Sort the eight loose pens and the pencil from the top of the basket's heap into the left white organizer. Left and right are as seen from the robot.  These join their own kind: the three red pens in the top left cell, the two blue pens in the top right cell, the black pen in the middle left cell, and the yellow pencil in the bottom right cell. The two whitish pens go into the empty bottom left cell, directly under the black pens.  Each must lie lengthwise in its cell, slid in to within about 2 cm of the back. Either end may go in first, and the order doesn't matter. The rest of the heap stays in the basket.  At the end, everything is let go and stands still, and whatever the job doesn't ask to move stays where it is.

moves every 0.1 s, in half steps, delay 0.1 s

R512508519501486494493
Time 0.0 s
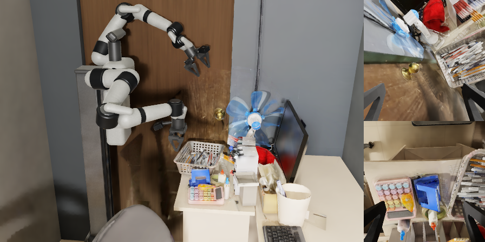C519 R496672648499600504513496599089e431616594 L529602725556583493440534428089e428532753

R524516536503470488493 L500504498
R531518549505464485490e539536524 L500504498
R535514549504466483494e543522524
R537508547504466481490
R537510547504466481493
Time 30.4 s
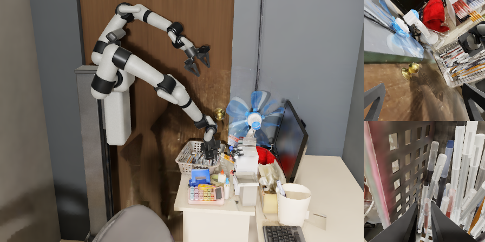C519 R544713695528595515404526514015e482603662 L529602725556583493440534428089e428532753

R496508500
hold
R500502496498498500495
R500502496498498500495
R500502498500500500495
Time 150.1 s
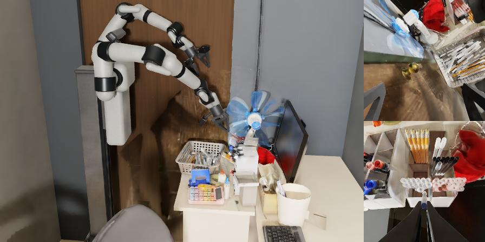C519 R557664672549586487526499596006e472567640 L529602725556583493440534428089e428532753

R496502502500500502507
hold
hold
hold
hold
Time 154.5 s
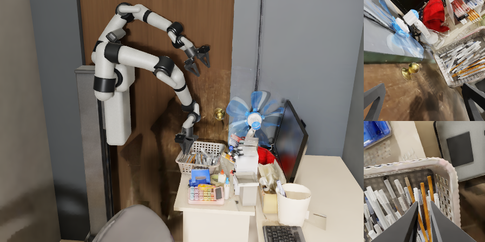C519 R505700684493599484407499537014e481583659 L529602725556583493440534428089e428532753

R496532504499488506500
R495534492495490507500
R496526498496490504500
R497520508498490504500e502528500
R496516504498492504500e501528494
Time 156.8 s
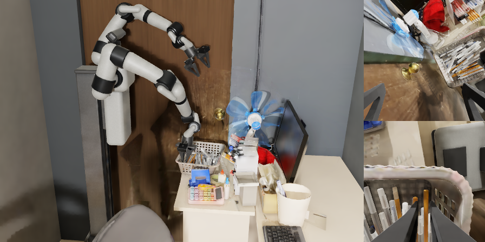C519 R504713684488597479403493524014e482598660 L529602725556583493440534428089e428532753

R493524509500502500500
R496522504
R498522502
R498522500
R496520500
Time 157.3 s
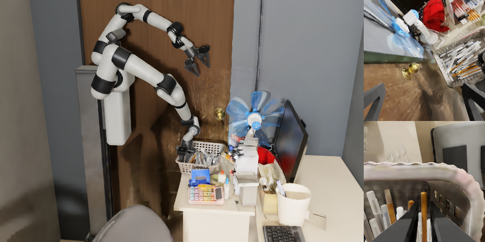C519 R503718685487597479403493525014e482603662 L529602725556583493440534428089e428532753

R498514502
R500506500
hold
R500502500500500500495
R500502500500500500495
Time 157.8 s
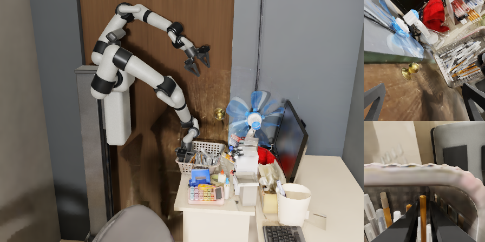C519 R503720685487597479403493525012e482605662 L529602725556583493440534428089e428532753

R500502498500500500495
R500502500500500500495
R500502500500500500495
R500502498500500500495
R500500500500500500495
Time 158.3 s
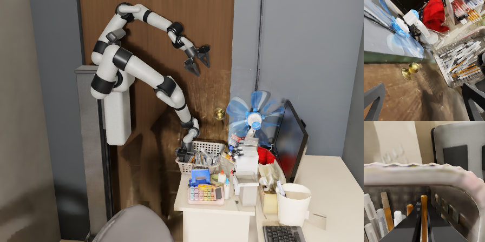C519 R503720685488597479403493525006e482605662 L529602725556583493440534428089e428532753

R500494500500500500509
R500488500
R502484498
R502482500
R502486498
R504492498
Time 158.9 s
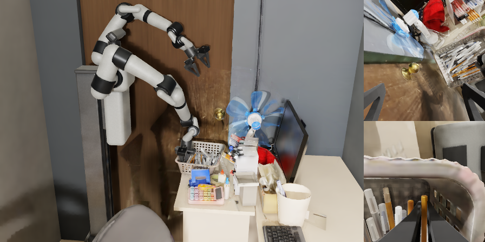C519 R502718686488597480403493523006e482604662 L529602725556583493440534428089e428532753

R504494500
R502496500
R502496500
R502496500
R502496500
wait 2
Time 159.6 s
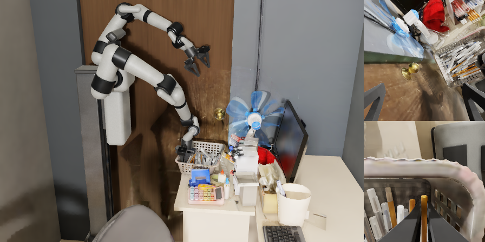C519 R503717686488597480403493524006e482602662 L529602725556583493440534428089e428532753

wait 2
R500486500
R500472500
R506438499500516498500
R510414495500532496500
R517424490499536494500
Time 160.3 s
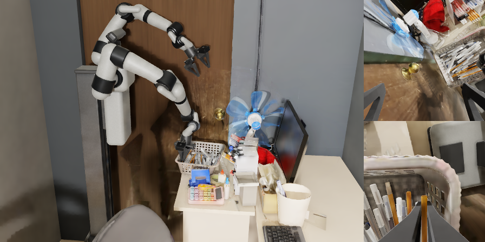C519 R502709687486597482405492532006e482597659 L529602725556583493440534428089e428532753

R516448484497538494500
R509470487500538496500
R507478491500536496500e497490468
R511482491499538494500
R509486493500538496500
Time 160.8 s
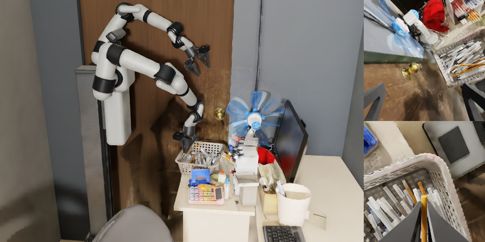C519 R505697686485598486421496562007e482589652 L529602725556583493440534428089e428532753

R507490491500538496500
R514490497501538494500
R518490494499538494500
R515492492499538494500
R515496492499538494500
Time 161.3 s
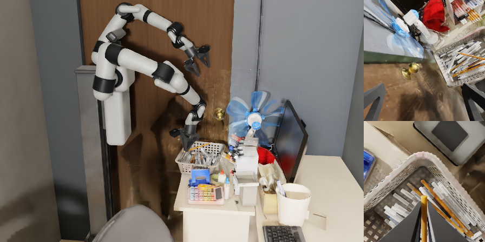C519 R506695685484598492446498584007e480586647 L529602725556583493440534428089e428532753

R515496488499538494500
R509498489500538496500
R511498489500538496500
R513498489500538496500
R513498489498538496500
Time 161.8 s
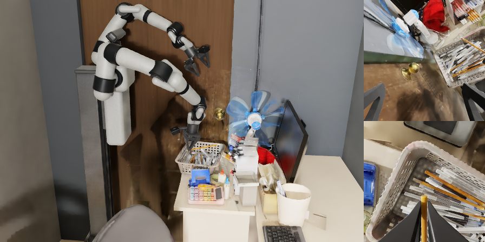C519 R510693684486599498478499598007e479583642 L529602725556583493440534428089e428532753

R515498488498538496500
R517498488500538496500
R521498486500538496500
R524498483498538496500
R546500479498530498500
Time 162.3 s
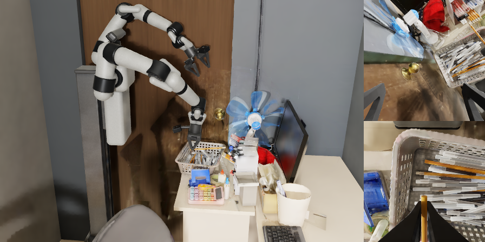C519 R515692683489599502512499599007e477582638 L529602725556583493440534428089e428532753

R562500478500522500500
R557500484500516500500
R545508487500504504500
R552508495503498508500
R567508485
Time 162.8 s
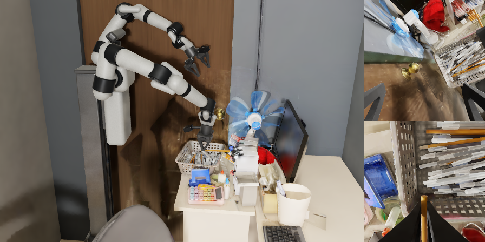C519 R529690677488599504527499596007e478586639 L529602725556583493440534428089e428532753

R537510490
R504492504497498488500
R495468507491496475500
R504446500490498465500
R515438486490504463500
